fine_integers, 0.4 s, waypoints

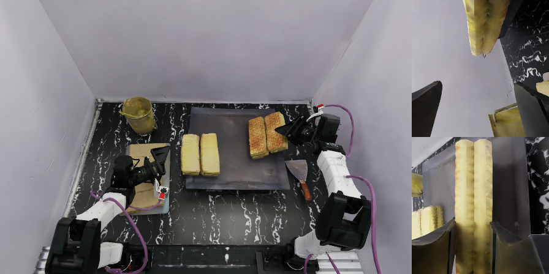R 446 -294 202, 78 39 -49, -7 -72 -69, 34. L 351 164 159, 52 -82 -24, -4 26 -97, 87. Camera -82 31 985, 53 -2 -85, 0 -100 3
44635,-29447,20250,-22048,5063,-10283,3403,35056,16422,15851,-5004,21367,-16231,8717

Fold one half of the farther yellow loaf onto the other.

43285,-29019,18975,-25984,4573,-11875,3126,35056,16423,15865,-4976,21354,-16240,8766
